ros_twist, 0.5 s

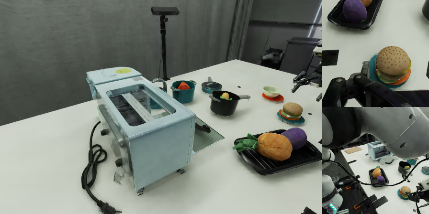R 458 -291 100, 9 81 -58, 99 -12 0, 83. Camera 283 560 445, 70 -50 -52, -59 -81 -2

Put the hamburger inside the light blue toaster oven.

twist: {linear: {x: -0.001, y: 0.001, z: -0.001}, angular: {x: 0.00, y: 0.00, z: 0.00}}
gripper: {position: 0.083}
